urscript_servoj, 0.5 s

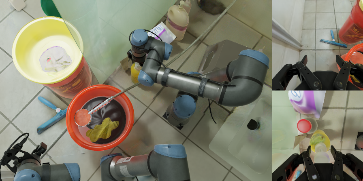R joints -75 -68 -127 -75 90 104, 344 -330 198, 0 0 -100, -100 -2 0, 64. L joints -45 -53 -111 -84 70 40, 374 346 420, 49 0 -87, 0 -100 1, 88. Camera 9 110 1427, 19 -24 -95, -78 -63 0
servoj([-1.3011, -1.1922, -2.2169, -1.3031, 1.5727, 1.8115]) # right
rq_move(69) # right
servoj([-0.7905, -0.9249, -1.9431, -1.4659, 1.2197, 0.6942]) # left
rq_move(0) # left

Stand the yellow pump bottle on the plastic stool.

servoj([-1.3024, -1.1937, -2.2176, -1.3021, 1.5724, 1.8104]) # right
rq_move(187) # right
